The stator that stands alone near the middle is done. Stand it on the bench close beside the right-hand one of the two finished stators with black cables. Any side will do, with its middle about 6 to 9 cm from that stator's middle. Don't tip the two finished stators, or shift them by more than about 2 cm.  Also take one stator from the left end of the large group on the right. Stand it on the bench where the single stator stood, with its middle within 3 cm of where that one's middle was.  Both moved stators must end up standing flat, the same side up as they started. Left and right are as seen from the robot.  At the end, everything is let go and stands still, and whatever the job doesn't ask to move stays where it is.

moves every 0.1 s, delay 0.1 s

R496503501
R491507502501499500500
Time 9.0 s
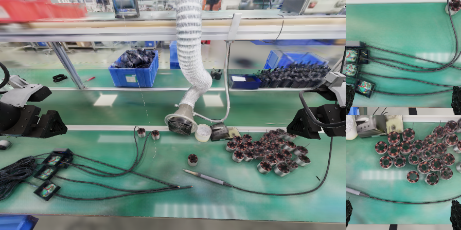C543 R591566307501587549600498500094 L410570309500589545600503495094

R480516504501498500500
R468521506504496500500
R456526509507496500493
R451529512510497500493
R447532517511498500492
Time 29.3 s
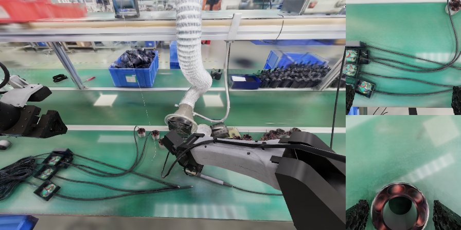C543 R526637322526585545589497454063 L410570309500589545600503495094

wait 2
R498486495
R496472492
R494456489
R492439488
R493433489
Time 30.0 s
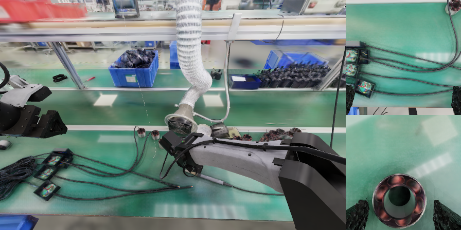C543 R524633321526586544589496455063 L410570309500589545600503495094

R497437488
R503450487
R506460486497501498500
R507469488498501498500
R506472490
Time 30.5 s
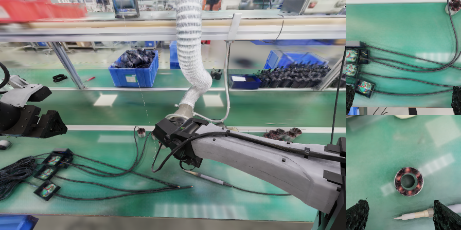C543 R521617319524586546589499455063 L410570309500589545600503495094

R505477492
R504478495
R503479497
R502479497
R502479498
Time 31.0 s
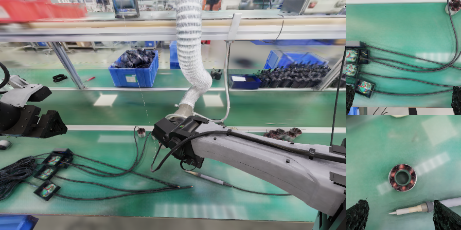C543 R522616317526586544589496454063 L410570309500589545600503495094

R502480498
R502482499
R501489499
R501497499
R501503499
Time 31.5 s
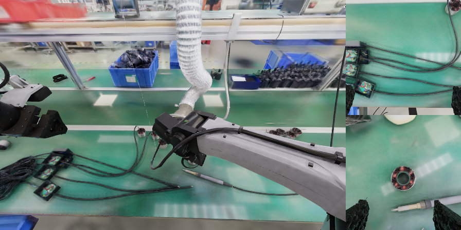C543 R522610317524585546589499454063 L410570309500589545600503495094

R500504499
R499503500
R500503500
R500503500
R500503500
R500503500
R500503500
R500503500
R500503500
R500503500
R500503500
R500503500
R500503500
R500503500
R500503500
R500503500
R500503500
R500503500
R500502500
R499502500
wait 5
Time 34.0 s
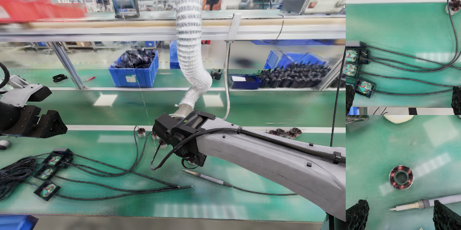C543 R522610316525586545589498454063 L410570309500589545600503495094

done
